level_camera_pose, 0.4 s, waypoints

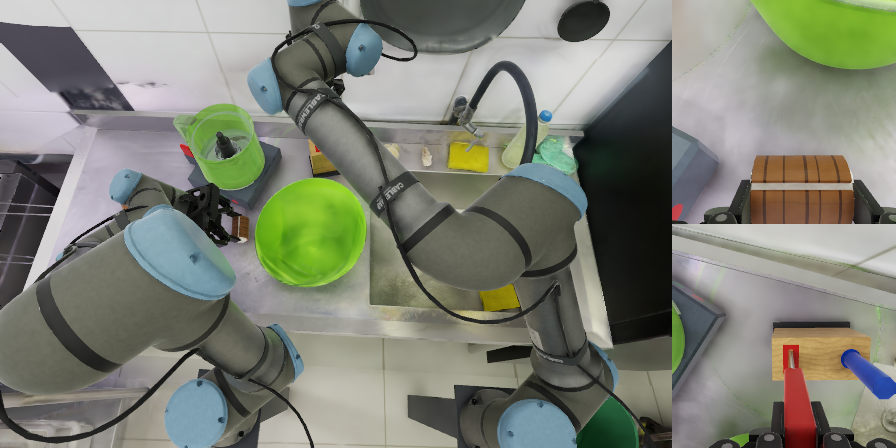R -47 727 599, 0 100 0, 98 0 20, 19. L -266 943 391, 57 82 3, 5 0 -100, 65. Camera 1223, 0 92 39, 100 0 0
R488682400500600500598500520019 L433736348557582503505500400065

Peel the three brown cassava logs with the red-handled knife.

R483667386493600498598508519000 L433736348557582503505500400025
